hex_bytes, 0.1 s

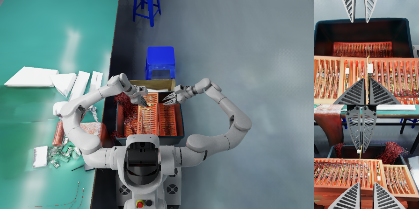R 76 1168 654, -76 65 -1, -1 0 100, 23. L -65 1187 636, 42 91 -1, 1 -2 -100, 7. Camera 1203, 1 88 48, 100 -2 0

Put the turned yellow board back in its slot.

7E58428117FF7B3805CBC7D777E86B8026F27FEFFF
